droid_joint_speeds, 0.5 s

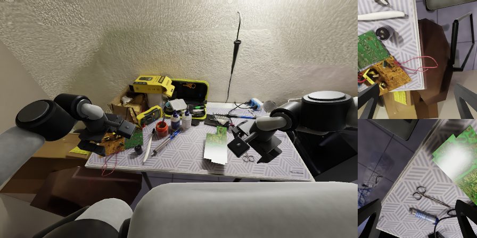R joints -79 81 -95 -140 -15 22 -62, 307 -174 184, 1 0 -100, 87 50 1, 89. L joints 59 83 93 -147 12 17 -100, 331 299 199, 1 1 -100, -98 19 -1, 90. Torso joints 667. Base. Camera 63 64 592, 69 0 -72, -1 -100 0

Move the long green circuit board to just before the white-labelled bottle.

[0.00, 0.00, 0.00, 0.00, 0.00, 0.00, 0.00, 0.01, 0.00, 0.00, 0.00, 0.00, 0.00, 0.00, 0.00, 0.01, 0.000, 0.047, 0.015, 0.000]
